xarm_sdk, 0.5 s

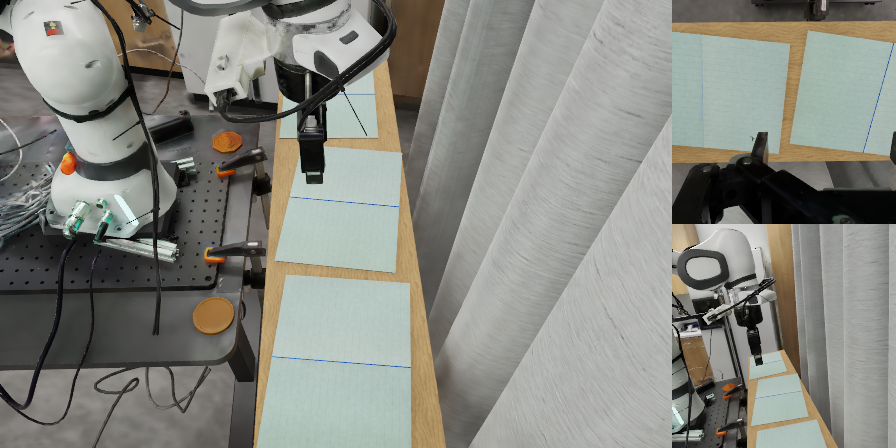R 327 -137 282, 0 1 -100, 1 100 1, 88. Camera 340 -615 748, 2 62 -79, 100 -3 0
arm.set_servo_cartesian([327.1, -137.4, 281.7, 179.6, 0.3, 179.4])
arm.set_gripper_position(850)

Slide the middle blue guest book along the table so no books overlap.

finish()
